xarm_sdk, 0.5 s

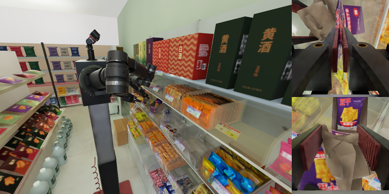R 440 256 228, 65 37 -67, 49 -87 0, 46. L 354 250 202, 88 12 -46, -45 -5 -89, 4. Camera -44 -915 700, 35 87 -34, 93 -38 0
right.set_servo_cartesian([440.4, 255.8, 228.2, -179.7, -48.0, 29.1])
right.set_gripper_position(458)
left.set_servo_cartesian([354.5, 250.1, 202.1, -117.1, 0.3, -82.5])
left.set_gripper_position(44)

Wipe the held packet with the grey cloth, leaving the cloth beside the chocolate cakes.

right.set_servo_cartesian([426.7, 167.8, 220.8, -181.5, -46.5, 21.3])
right.set_gripper_position(415)
left.set_servo_cartesian([355.3, 251.1, 202.2, -116.9, 0.3, -82.3])
left.set_gripper_position(0)
